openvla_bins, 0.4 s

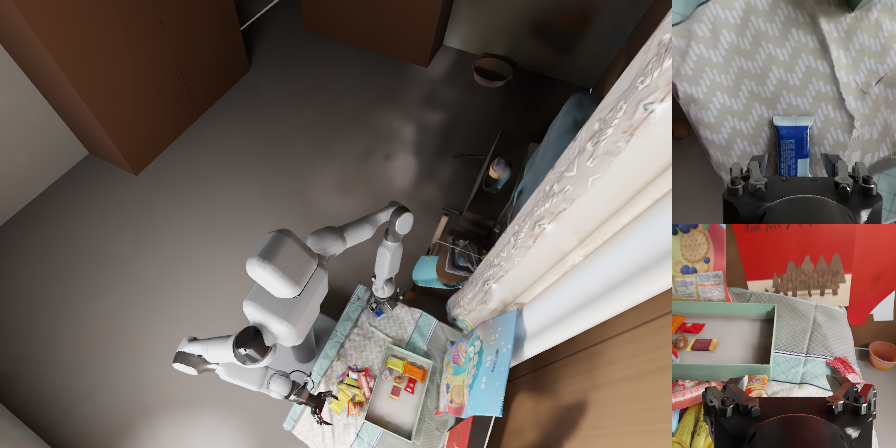R 5 786 1510, 77 55 33, -35 79 -51, 88. L 214 439 1876, 0 54 84, -80 50 -32, 61. Camera 1858, 0 -54 -84

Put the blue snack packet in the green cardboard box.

128 128 128 128 128 128 255 128 133 135 128 128 128 180
